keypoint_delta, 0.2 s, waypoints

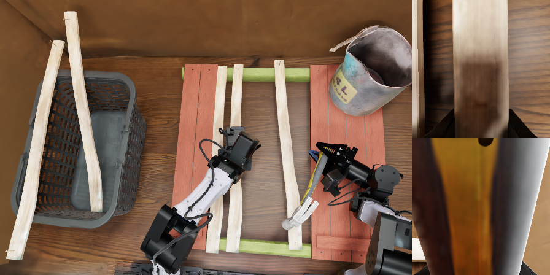R 193 959 216, -82 0 57, 28 -87 42, 36. L -40 1082 238, 1 91 42, 100 1 -5, 35. Camera 1128, -12 96 26, 99 13 0

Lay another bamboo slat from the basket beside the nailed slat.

R500500500510467515490530485 L500500500512501500488500501
